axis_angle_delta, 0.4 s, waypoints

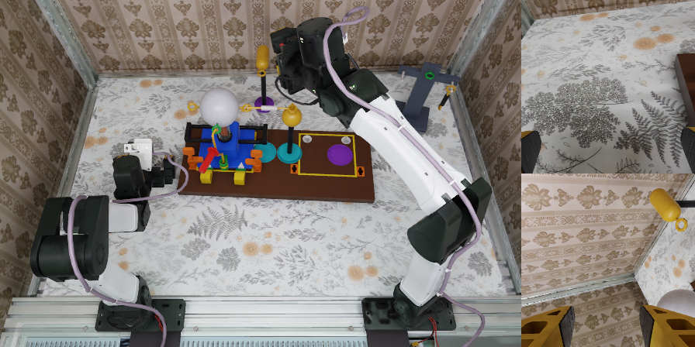R 442 -17 384, 82 43 -37, -32 -19 -93, 43. L 385 327 76, 90 9 -43, 5 -99 -10, 93. Camera -171 2 959, 50 3 -87, 0 -100 -3

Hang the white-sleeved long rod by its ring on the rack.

right position: -4.1 0.6 -14.8; rotation: 0.35 0.78 -0.52 22.8; gripper: 4.4
left position: 0.0 0.0 0.0
